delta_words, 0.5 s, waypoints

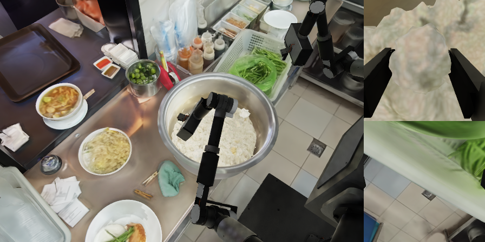R 454 877 835, -3 100 1, -6 -1 100, 82. L 5 978 570, -30 94 17, 47 -1 88, 34. Camera 1043, 0 85 53, 100 0 0

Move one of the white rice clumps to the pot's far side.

R left 1 up 1 tipaway 0 L left 1 up 30 away 7 tipaway 2 tipleft 5 close 1
